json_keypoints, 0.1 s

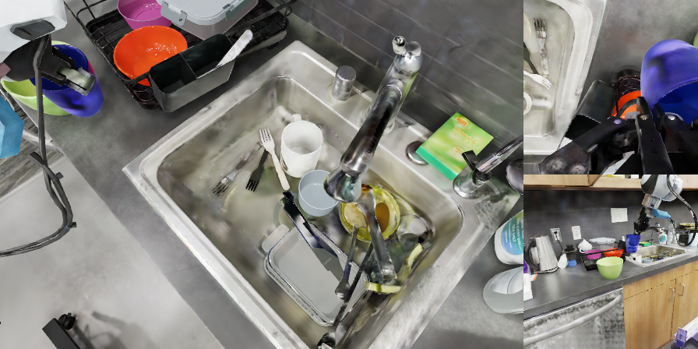R 503 55 194, 35 22 -91, -22 96 15, 6. Camera 417 -356 560, 34 30 -89, 65 -76 0
{"arm": {"points": [461.8, 28.5, 303.8, 506.1, 42.9, 192.4, 500.5, 67.7, 196.4]}}

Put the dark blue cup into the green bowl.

{"arm": {"points": [463.3, 51.7, 309.3, 506.8, 71.3, 198.7, 501.7, 90.5, 201.9]}}
